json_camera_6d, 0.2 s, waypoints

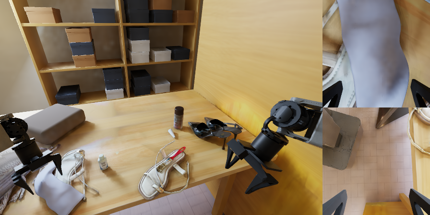R 218 197 450, -45 83 32, -29 -47 83, 80. L -397 256 552, 33 92 22, -62 39 -68, 88. Base. Camera 530, 0 -87 -49
{"right": {"position": [0.218, 0.197, 0.450], "rotation": [-0.846, -0.285, -0.451, -0.286, -0.472, 0.834], "gripper": 0.080}, "left": {"position": [-0.397, 0.256, 0.552], "rotation": [0.713, -0.089, -0.695, -0.617, 0.391, -0.683], "gripper": 0.088}, "base": [0.000, 0.000, 0.000]}

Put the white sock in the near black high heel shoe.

{"right": {"position": [0.218, 0.197, 0.450], "rotation": [-0.846, -0.284, -0.451, -0.286, -0.472, 0.834], "gripper": 0.080}, "left": {"position": [-0.397, 0.256, 0.554], "rotation": [0.712, -0.087, -0.697, -0.619, 0.390, -0.681], "gripper": 0.080}, "base": [0.000, 0.000, 0.000]}
